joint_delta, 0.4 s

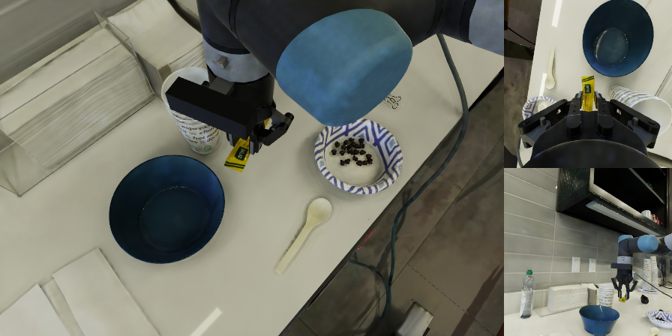R joints -186 -73 91 -106 -88 -120, 601 78 128, -2 3 -100, 92 40 -1, 25. Camera 391 230 548, 35 -28 -89, -64 -77 -2

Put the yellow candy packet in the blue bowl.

R537507493499503536499
